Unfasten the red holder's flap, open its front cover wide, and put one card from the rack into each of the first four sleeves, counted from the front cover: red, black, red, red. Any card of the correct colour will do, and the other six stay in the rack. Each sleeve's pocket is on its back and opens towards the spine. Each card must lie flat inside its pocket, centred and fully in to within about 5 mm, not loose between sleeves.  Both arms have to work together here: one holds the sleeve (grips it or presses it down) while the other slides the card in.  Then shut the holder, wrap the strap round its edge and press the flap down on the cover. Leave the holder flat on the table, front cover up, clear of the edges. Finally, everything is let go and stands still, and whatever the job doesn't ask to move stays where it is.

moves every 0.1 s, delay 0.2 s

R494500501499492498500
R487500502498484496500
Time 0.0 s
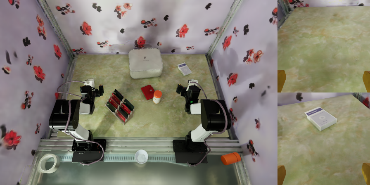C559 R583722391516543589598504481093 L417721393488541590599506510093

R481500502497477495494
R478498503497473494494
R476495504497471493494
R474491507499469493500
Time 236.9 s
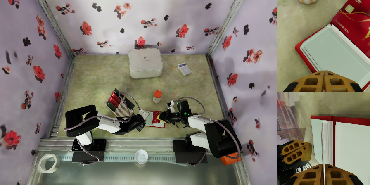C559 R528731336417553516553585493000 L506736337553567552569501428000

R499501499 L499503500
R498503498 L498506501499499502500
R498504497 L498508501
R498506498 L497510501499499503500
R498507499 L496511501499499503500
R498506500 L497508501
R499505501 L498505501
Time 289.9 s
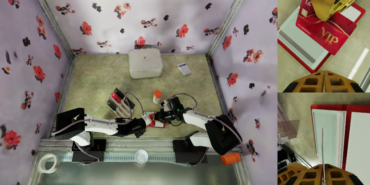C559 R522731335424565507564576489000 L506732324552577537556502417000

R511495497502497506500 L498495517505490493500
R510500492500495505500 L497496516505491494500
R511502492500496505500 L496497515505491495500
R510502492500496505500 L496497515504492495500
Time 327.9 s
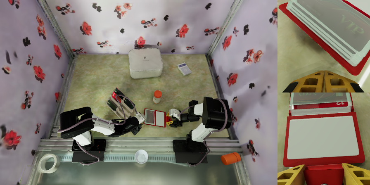C559 R543739336415551509510500599042 L501739331557569545560502420000

R499500497
R500500499
hold
hold
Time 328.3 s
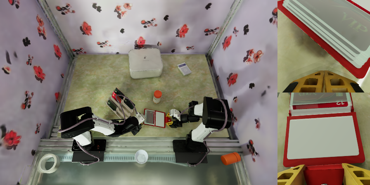C559 R543738335414550509511501599042 L501738331558569544560501420000

hold
R501499501500500504500 L507501499501503498500
R501500501501500508500 L515501497502507497500
R501500501501500507500 L523499497503514495500
R500499502502498505500 L530495497504519493500
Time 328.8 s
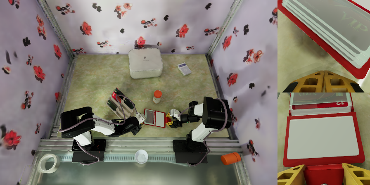C559 R543738335413548509512503599042 L502740331558569543558502419000

R500497505504498502500 L529485499504519493500
R500498505503498501500 L527477500503517494500
R500499504 L527469501502515494500
R500500504501499499500 L528463504502514494500
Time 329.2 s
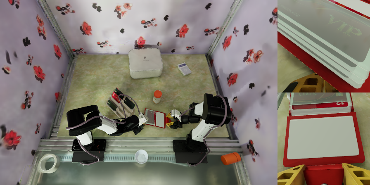C559 R543738334411545509512503599042 L507740331566565537547501412000

R500500502500499496500 L531461504502514494500
R500501500499499493500 L532461504502513494500
R500501501499500488500 L534471502502511494500
R500502500499500483500 L534480500502509493500
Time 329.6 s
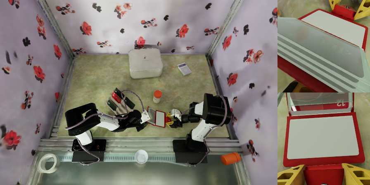C559 R543738335411545510512502599042 L516732333573562528535500406000

R500505498497500479500 L533495499502506494500
R501508497495502478500 L533506498502504494500
R502508497495503484500 L528501498502503493500
R498503497495503488500 L525496500503502492500
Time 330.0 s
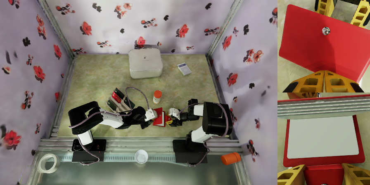C559 R543737336419558509509498600042 L522731334576560525531500405000

R495498497495503490500 L524492500503502491500
R494497497497502492500 L520494501503502491500
R495496498498502496500 L516496502503502492500
R497497501498503498500 L511498501502502493500
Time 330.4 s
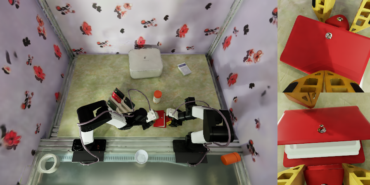C559 R544739336430571507510500599042 L525736335577559525530500405000

R499497503 L508498500501502495500
R499497505 L505501498500502497500
R499497506503501499500 L502503498
R499497506503501499500 L500507498
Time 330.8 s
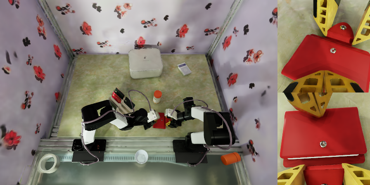C559 R543739334432573505511504599042 L527736336580554525530501404000

R500498506503500499500 L498510499
R500498506503500499500 L496511498
R499498505 L496511497
R499498505 L496510497
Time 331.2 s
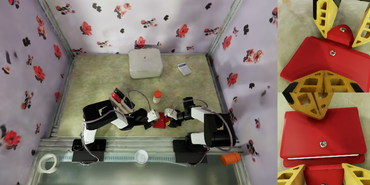C559 R543739334433574505512504599042 L528736336582551525529500404000

R499498505 L496510497
R499498505 L496510497499501503500
R499498505 L496510497499501503500
R499498504 L496510497499501503500
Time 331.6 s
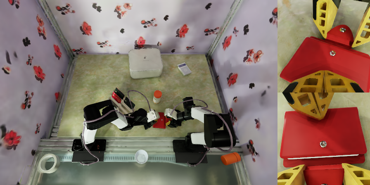C559 R543739334433574506512503599042 L528736336582551525529501404000

R499498503 L496510497498501503500
R499499502 L496510497498500503500
R499499502 L496509497498500503500
R499499502 L496509497498500503500
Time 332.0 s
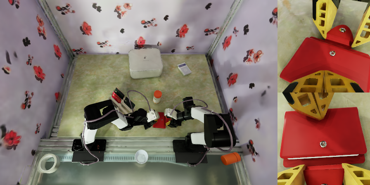C559 R543739334434574506512503599042 L528736336583550525528501404000

R499499502 L496509497498500504500
R499499502 L496509497498500503500
R499499502 L496509497498500503500
R499499502 L496508497498500503500
R499499502 L496508497498500503500
R499499502 L496508497498500503500
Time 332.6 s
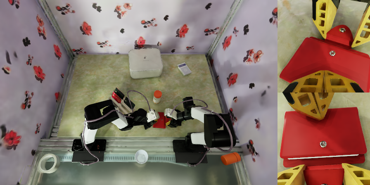C559 R543739334434575506512503599042 L528736336583550525528501404000

R499499502 L496508497498500503500
R499499502 L496507497498500503500
R499499501 L497507497499500503500
R499499502 L497507497499500503500
R499499502 L497506498
R499499501 L496506499
R499499501 L496507499499500503500
L497506498
L497506498
L497506498
L497506498
L497506498
R500499501500500501516 L497506498
R500499501500500501516 L497506498
R502502498499500499510 L497505498
R506510491496501495500 L497505498
